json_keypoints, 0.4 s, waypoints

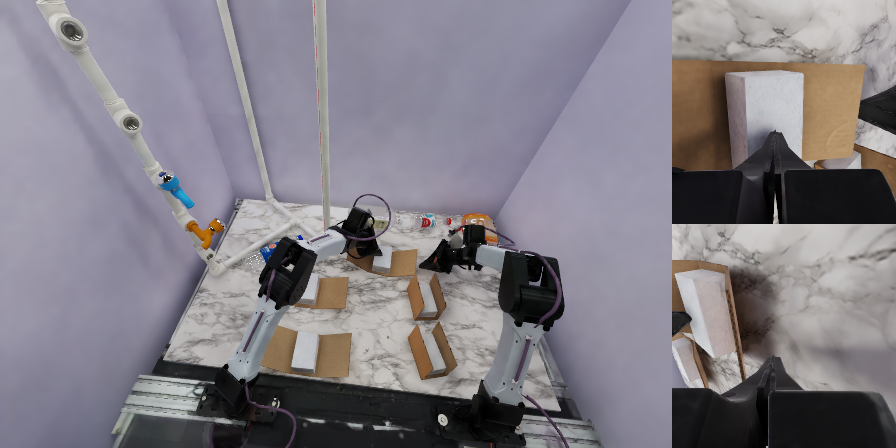R 463 -227 38, 45 59 -67, -15 -69 -71, 0. L 492 -67 56, 46 -62 -64, -11 -75 65, 0. Camera -130 58 851, 68 4 -73, 7 -100 2
{"right": {"points": [409.2, -297.9, 117.9, 464.9, -220.0, 44.9, 462.0, -233.8, 30.7]}, "left": {"points": [437.0, 6.7, 133.3, 490.9, -74.8, 62.9, 493.2, -59.7, 50.0]}}

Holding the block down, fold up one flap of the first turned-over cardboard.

{"right": {"points": [405.8, -295.5, 110.4, 460.5, -217.9, 36.3, 457.5, -231.8, 22.2]}, "left": {"points": [433.6, 6.2, 102.1, 482.4, -72.8, 25.5, 484.0, -57.2, 13.0]}}
